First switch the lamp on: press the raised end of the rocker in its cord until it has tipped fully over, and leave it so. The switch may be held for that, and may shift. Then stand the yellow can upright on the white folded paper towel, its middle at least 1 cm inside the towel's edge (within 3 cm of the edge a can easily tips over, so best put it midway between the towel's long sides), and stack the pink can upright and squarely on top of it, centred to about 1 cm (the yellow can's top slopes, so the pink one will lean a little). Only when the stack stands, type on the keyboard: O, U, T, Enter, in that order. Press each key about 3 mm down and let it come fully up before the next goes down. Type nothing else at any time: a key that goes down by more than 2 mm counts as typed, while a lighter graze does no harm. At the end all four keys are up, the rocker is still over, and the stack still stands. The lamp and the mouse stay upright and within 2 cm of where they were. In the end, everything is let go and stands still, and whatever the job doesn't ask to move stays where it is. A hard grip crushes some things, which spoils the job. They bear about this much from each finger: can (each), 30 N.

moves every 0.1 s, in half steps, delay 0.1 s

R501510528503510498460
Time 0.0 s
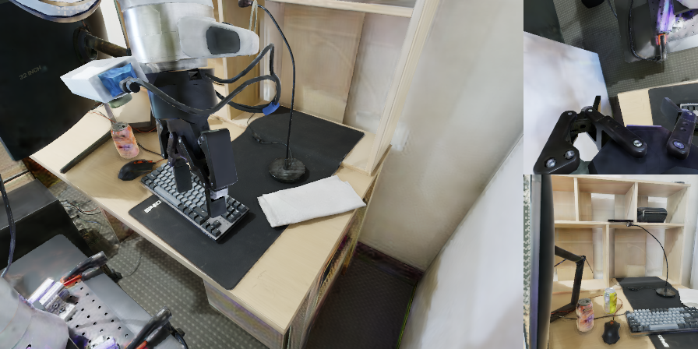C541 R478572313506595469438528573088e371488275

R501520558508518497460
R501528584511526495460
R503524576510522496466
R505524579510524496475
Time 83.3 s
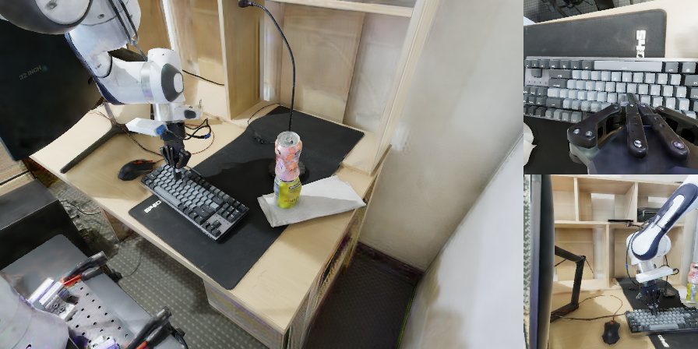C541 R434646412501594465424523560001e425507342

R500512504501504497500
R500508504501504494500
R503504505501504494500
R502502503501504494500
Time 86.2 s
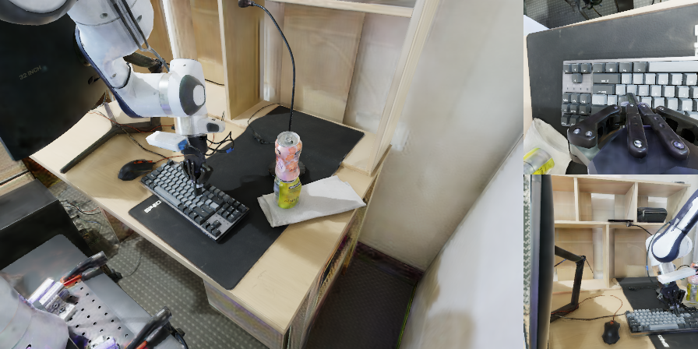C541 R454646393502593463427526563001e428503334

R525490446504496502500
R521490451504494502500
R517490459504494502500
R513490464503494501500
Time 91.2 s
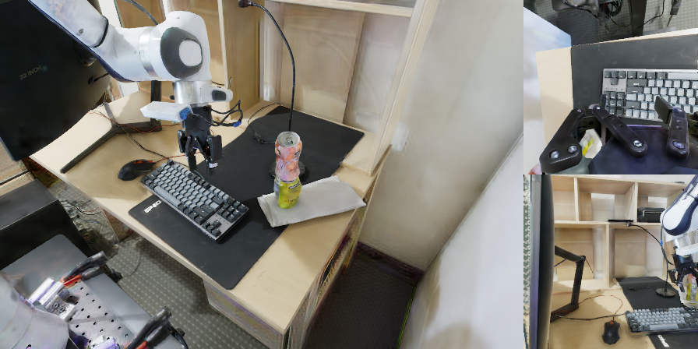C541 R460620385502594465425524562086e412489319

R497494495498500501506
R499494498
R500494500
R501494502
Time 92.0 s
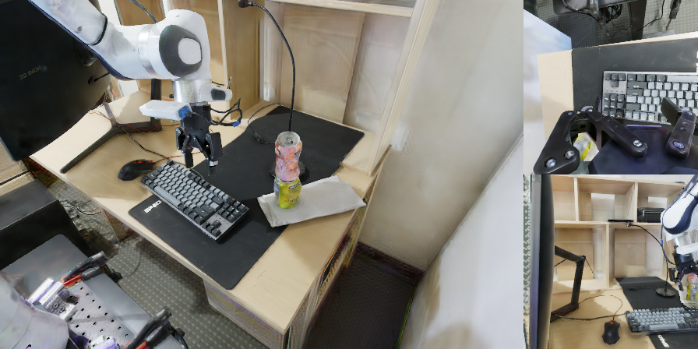C541 R460619385502594465425525562088e412489319

hold
hold
hold
hold
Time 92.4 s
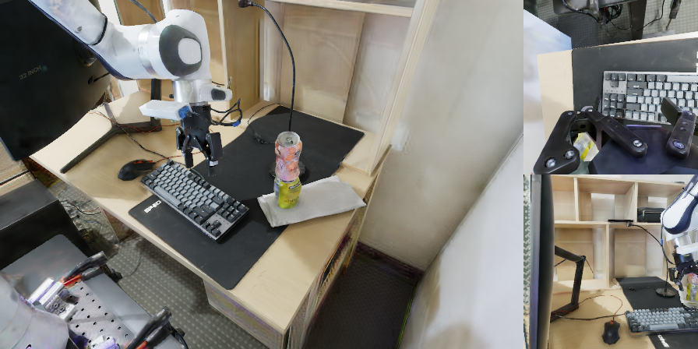C541 R460619385502594465425525562088e412489319

hold
hold
hold
hold
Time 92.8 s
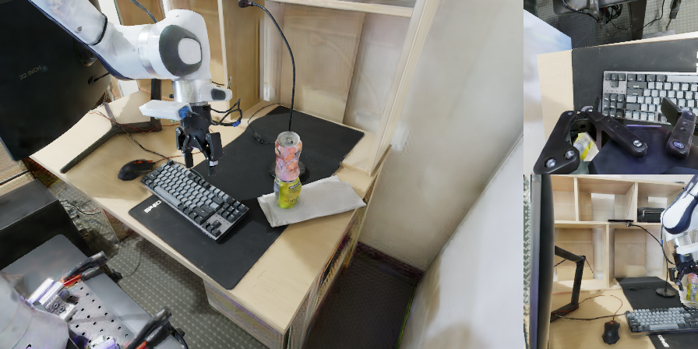C541 R460619385502594465425525562088e412489319

hold
hold
hold
hold
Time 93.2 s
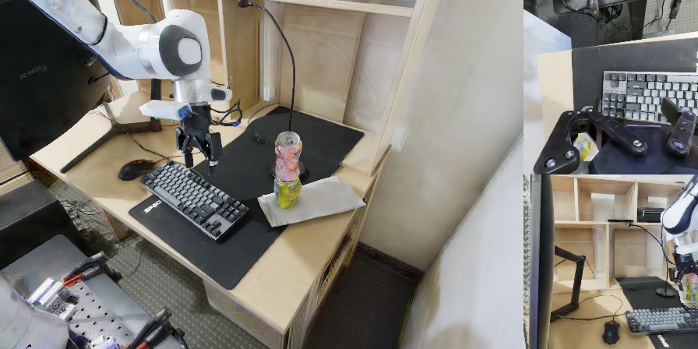C541 R460619385502594465425525562088e412489319

done
